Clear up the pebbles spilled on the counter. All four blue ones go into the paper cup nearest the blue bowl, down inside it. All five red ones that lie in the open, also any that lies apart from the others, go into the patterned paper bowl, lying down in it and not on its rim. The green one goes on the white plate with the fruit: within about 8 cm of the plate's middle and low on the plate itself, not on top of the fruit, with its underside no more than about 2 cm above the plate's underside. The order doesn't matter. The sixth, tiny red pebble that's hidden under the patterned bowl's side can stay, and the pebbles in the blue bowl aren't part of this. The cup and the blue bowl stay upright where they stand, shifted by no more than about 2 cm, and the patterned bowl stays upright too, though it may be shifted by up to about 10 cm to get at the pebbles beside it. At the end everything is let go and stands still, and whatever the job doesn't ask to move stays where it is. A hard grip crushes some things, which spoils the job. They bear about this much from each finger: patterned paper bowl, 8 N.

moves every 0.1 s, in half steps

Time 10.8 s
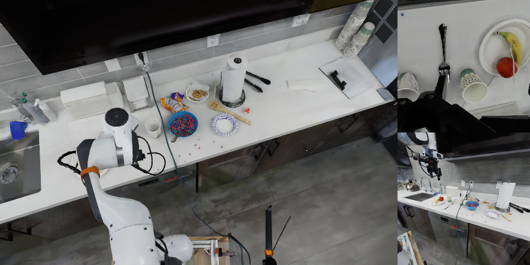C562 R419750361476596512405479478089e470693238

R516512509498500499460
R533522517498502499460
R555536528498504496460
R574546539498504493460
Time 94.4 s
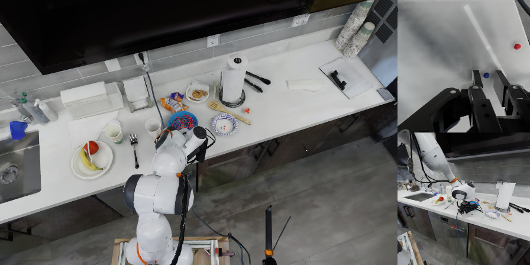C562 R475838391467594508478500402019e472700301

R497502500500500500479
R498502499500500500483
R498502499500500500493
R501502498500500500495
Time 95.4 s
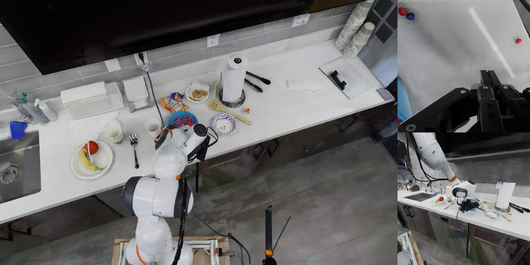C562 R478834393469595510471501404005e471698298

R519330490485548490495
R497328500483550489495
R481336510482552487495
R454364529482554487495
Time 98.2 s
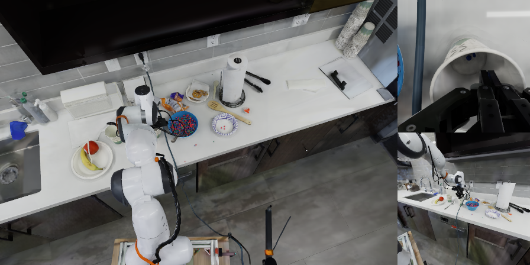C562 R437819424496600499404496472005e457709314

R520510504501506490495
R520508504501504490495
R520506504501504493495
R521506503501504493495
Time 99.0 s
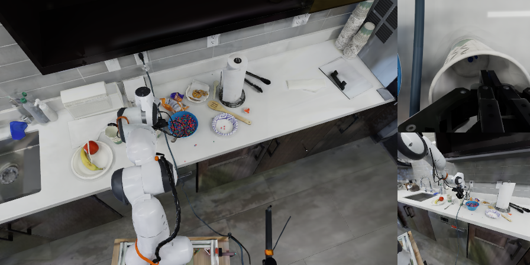C562 R437822424497600499404497472005e457710315

R520496501501504493495
R520496501501504493495
R520496501501504493495
R518496500501504493495
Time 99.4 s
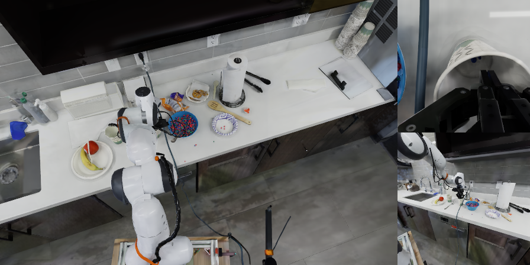C562 R439822425498600500404498473005e457710315

R511496499500504494495
R504496498
R500496497
R500496497
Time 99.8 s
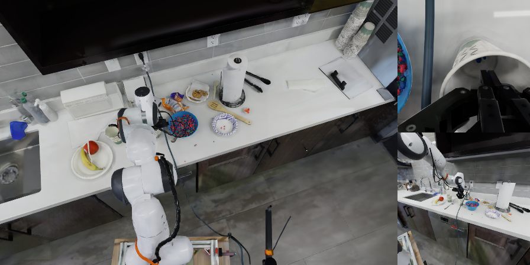C562 R439821425500600500403500474005e457710315

R501496496
R501498496
R501498496
R501498496
R501498496
R501498496
R501498496
hold
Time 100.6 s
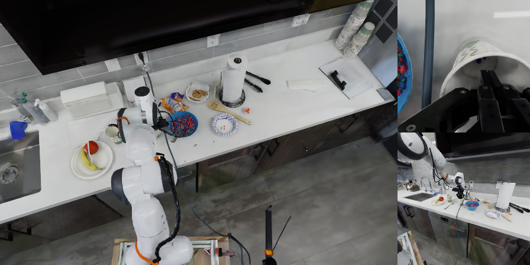C562 R440821425500600500403500474005e457710315

hold
hold
hold
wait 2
R500500500500498500516
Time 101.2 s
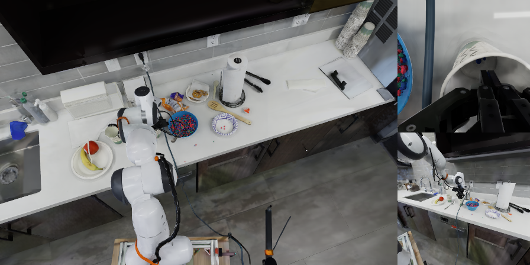C562 R440821425500600499403500474005e457710315

R500500500500498500516
R500484500500500500515
R500468500500500500506
R504432495
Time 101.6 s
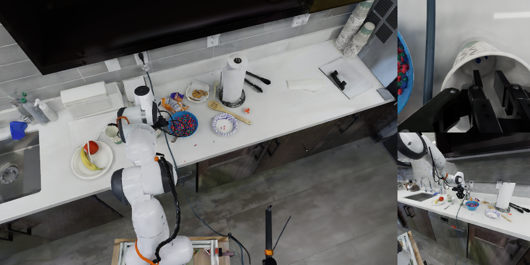C562 R440819424500600499403500474021e457709314

R509400492
R542390475
R572392459
R591426452502502501500
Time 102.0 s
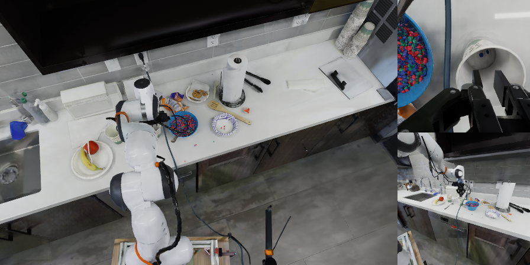C562 R445803422501600500403501475021e459704308

R599462445502506501500
R596490443500508503500
R564506452
R559514458500508503500
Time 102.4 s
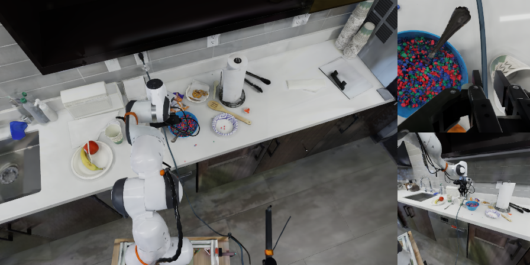C562 R459799417502600499402501480021e463700302

R561520463502512504500
R574524463505516504500
R559520474505514504500
R560526475507514504500
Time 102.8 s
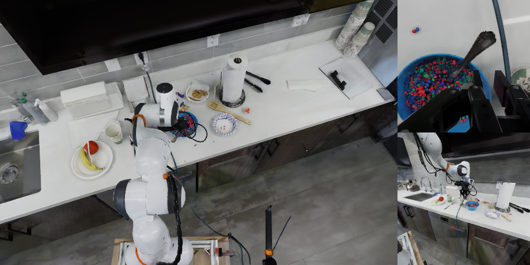C562 R470801411502600497401502487021e465698299

R559532477507516504500
R568540476507518504500
R551534480507516504500
R551540483507518504500
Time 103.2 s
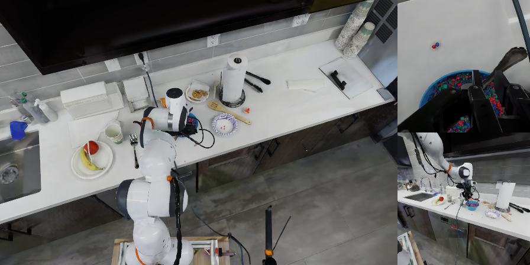C562 R481806407502600496400502494021e467698297

R551546486509520505500
R551552486509520505500
R556564487508522506500
R556574490506524505500
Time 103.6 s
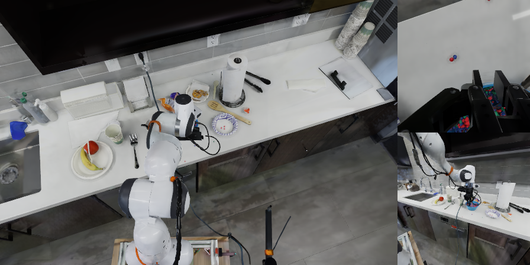C562 R488811404502600497400502501021e469698297

R542568497507520504500
R536576504507520504500
R528578508507520504500
R519566511506518502500
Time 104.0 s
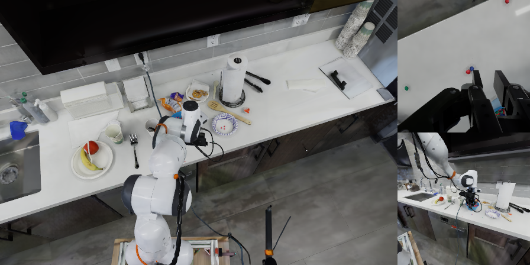C562 R496821402501600497401502510021e470700301

R515564513506516502500
R511560515506516502500
R510556513507514504500
R507544514507512504500
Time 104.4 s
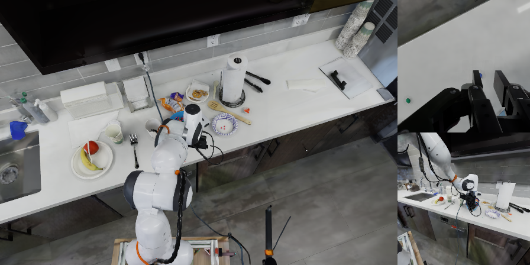C562 R497827402501600497401502515021e471702304

R505538512506510502500
R504534511506510502500
R502534513506510502500
R502534513507510504500
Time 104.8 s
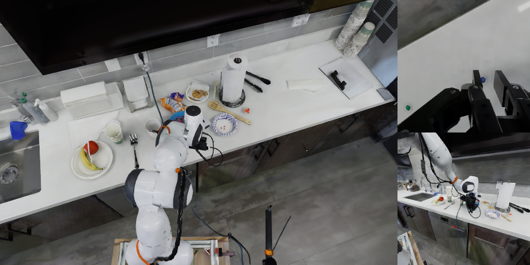C562 R498831402501600497402502518021e471703306

R502530513509508502500
R501530511507508501500
R502530510506506502500
R501530508506506502500
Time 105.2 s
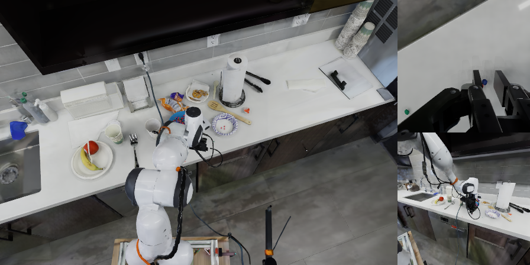C562 R498833403501600497402502519021e471704307

R499526510506506502500
R499522510506506502500
R499518510506506502500
R501514511507504504500
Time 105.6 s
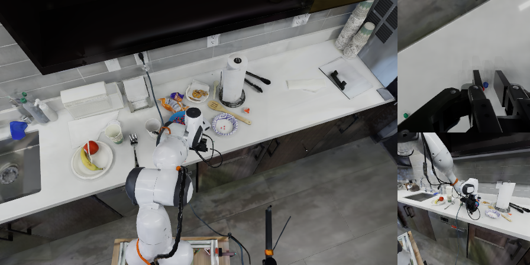C562 R498834402501600497402502519021e471704308

R501514511509504502500
R501514511509504502500
R499512507506504502500
R497510503
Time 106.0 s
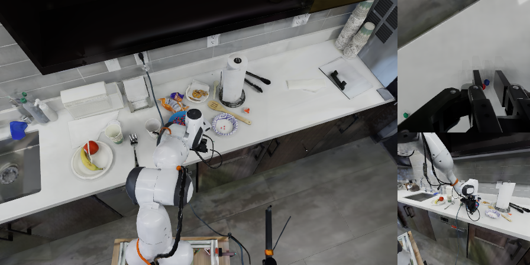C562 R498836404501600500402501522021e471705308

R497504503
hold
hold
hold
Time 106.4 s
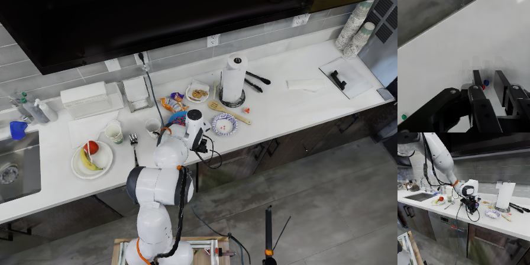C562 R498836404500600500402500522021e471705309

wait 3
R498502499
R498506499
R498512499
R498516499
R498518499
R500518500
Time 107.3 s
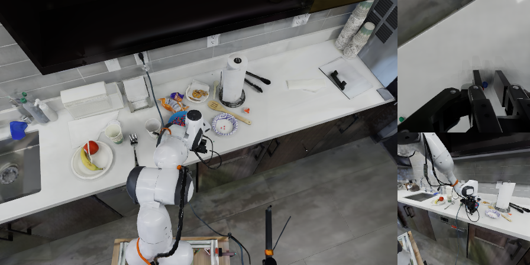C562 R498837404500600500402500522021e471705309

R500514500
R500512500
R500508500
R500508500
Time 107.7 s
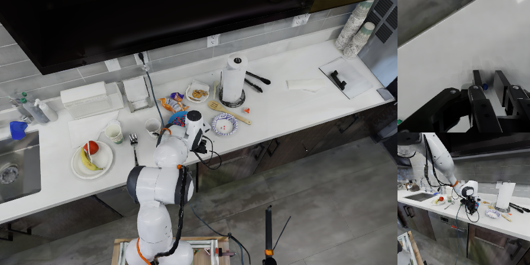C562 R497838404500600500402500522021e471705310

R503506500
R503506500
R503506500
R500504500
hold
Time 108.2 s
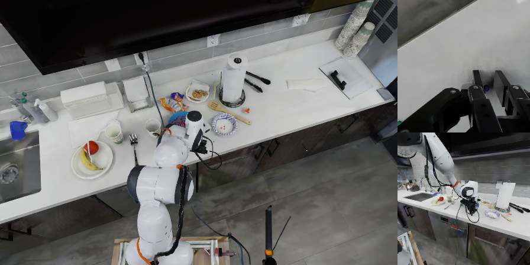C562 R498839404500600500402500522021e471706310

hold
hold
R500500500500498500479
R499500502500498500479
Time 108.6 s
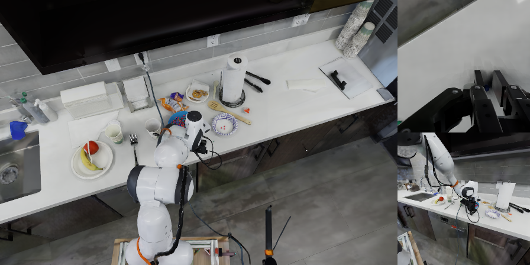C562 R498839404500600500402500522018e471706310

R500500500500500500482
R500500500500500500493
R500500500500500500495
R500500500500500500495
R500478500500500500495
R498456499
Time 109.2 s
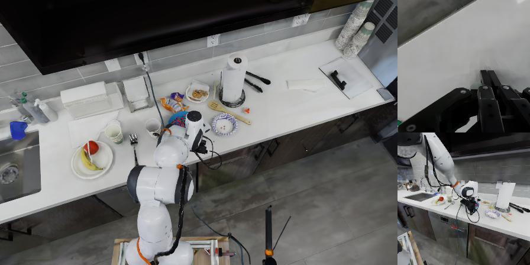C562 R498839404500600500402500521005e471705309

R488414495
R478372492498498499495
R455344485
R433332483
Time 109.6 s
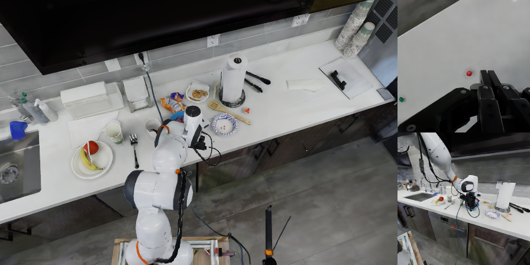C562 R494825405499600502402498520005e470701303

R410342486494498498495
R393360490495498496495
R395398497494500495495
R404428505492502494495
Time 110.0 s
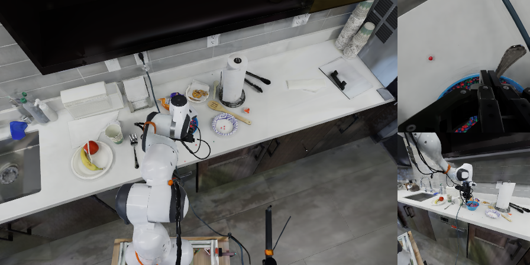C562 R480807406497600503402496517005e468696294

R416450510492502494495
R444466507494502492495
R446474514494502492495
R442480522494504492495
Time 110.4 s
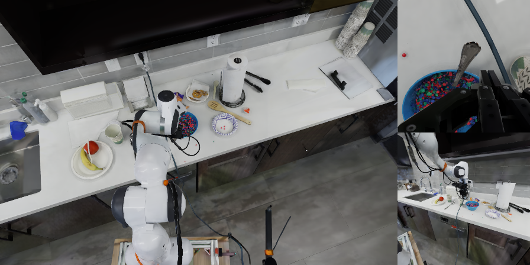C562 R467802408497600503401496516005e465696293

R431484528494504492495
R445488527494504492495
R446498533494502492495
R443506539492502491495
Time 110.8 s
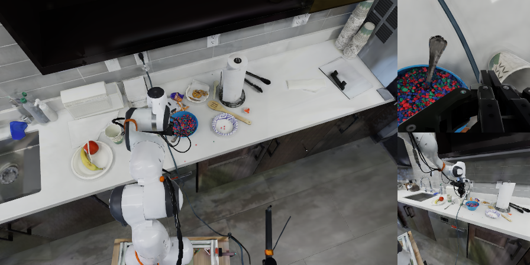C562 R456801411496600503401496515005e463697295

R444508541492502491495
R440520549492502491495
R440528554495502490495
R458526546495504490495
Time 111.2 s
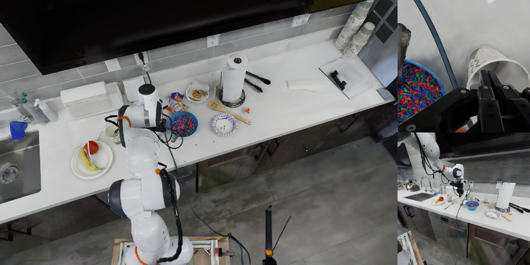C562 R445803416496600502401496514005e460700301

R468534547495504490495
R477540546495504490495
R486530538497504492495
R494536532497504492495
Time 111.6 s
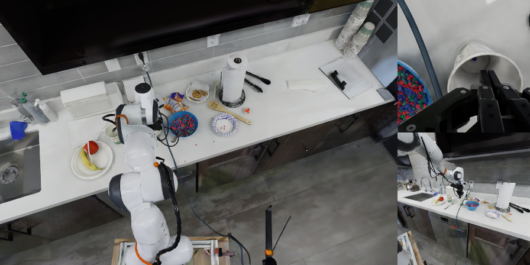C562 R440810422496600500401496514005e458705309

R499536526498504490495
R503528521499504492495
R503528518499502492495
R503524515501502493495
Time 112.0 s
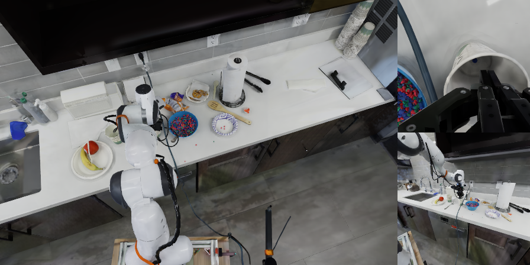C562 R439815423497600499401497514005e458707312

R504518514502502491495
R502516513502502491495
R504514511501502493495
R503510508501502493495
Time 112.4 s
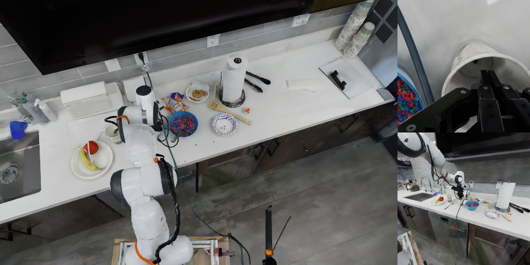C562 R439818424497600499401497514005e457708313

R505508507501502493495
R505508507501502493495
R505508507501502493495
R505508507501502493495
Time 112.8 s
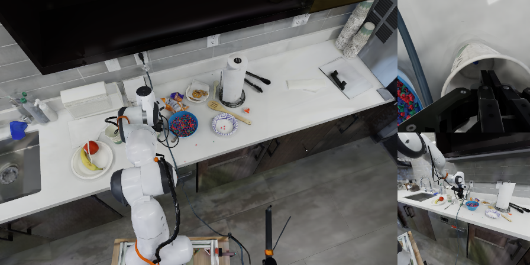C562 R439820424497600499401497514005e457709314

R505510507501502493495
R503508505501502493495
R505506504501502493495
R505504504501502493495
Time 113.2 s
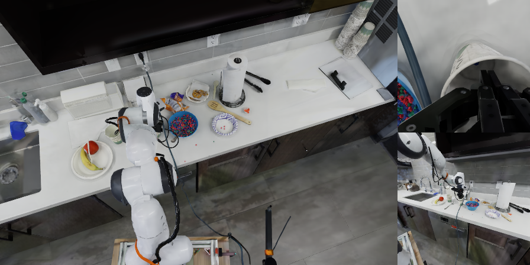C562 R439821424497600499401497514005e457709314

R505500504501502493495
R505500504501502493495
R505498504501502493495
R505498504501502493495
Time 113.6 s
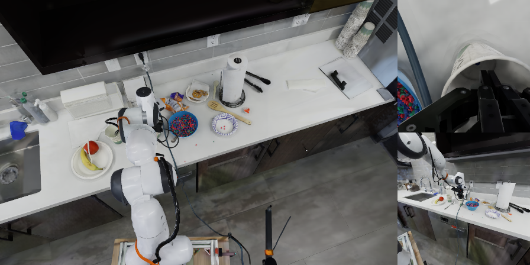C562 R439821424498600500401498514005e457709314

R502498504500502494495
R502498504
R505498504
R505500504
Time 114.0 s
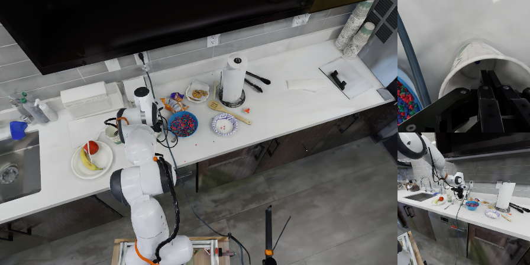C562 R439821424500600500401500515005e456709314

R504500501
hold
hold
hold
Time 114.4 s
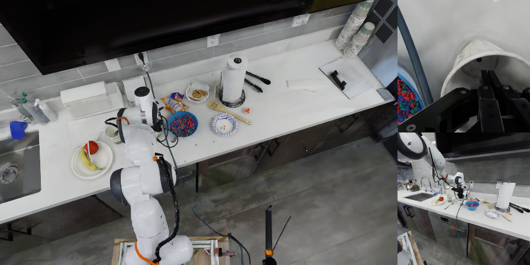C562 R440821425500600500401500515005e456710315

R500498497
R501498496
hold
hold
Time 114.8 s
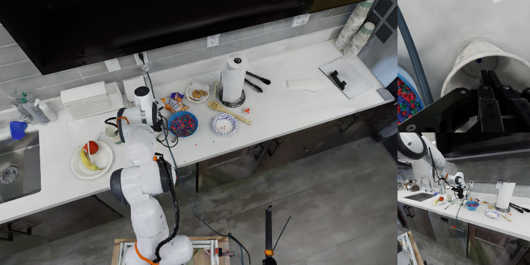C562 R440821425500600500401500515005e456710315

hold
hold
hold
R500500500502500501516
R500498500502500501516
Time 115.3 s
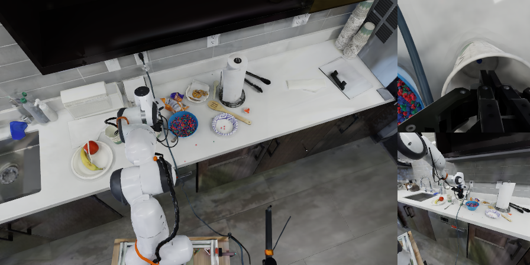C562 R440821425500600499401500515010e456710315

R500482500502500501516
R498468499502500501506
R501430493
R506398484
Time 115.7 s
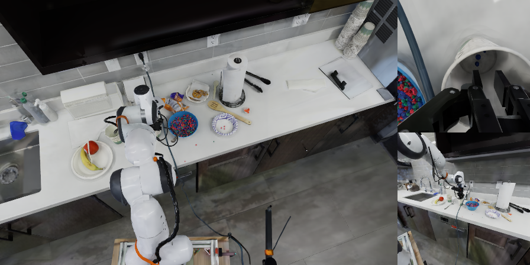C562 R440819425500600500401500515021e456710314

R527384452500498500500
R549384424500496500500
R565418405
R574454395500494500500
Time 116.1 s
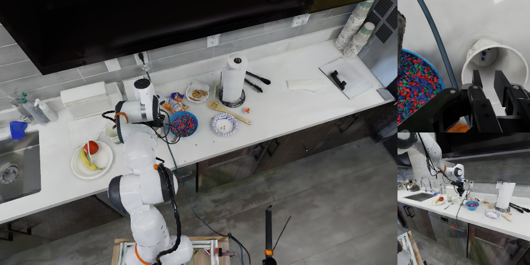C562 R445802420500600500401500515021e459702305

R576482392500492500500
R557498412500492500500
R556510419502492501500
R555516423504494501500
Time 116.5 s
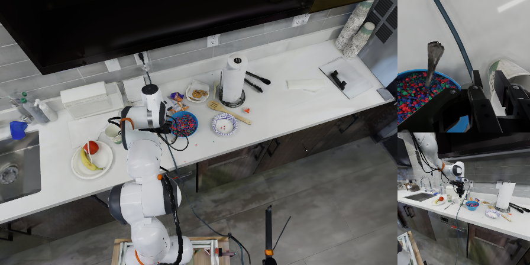C562 R454800408501600497401501514021e462697296

R565522421506494502500
R552516436507494501500
R554522436507494501500
R554526436507492501500
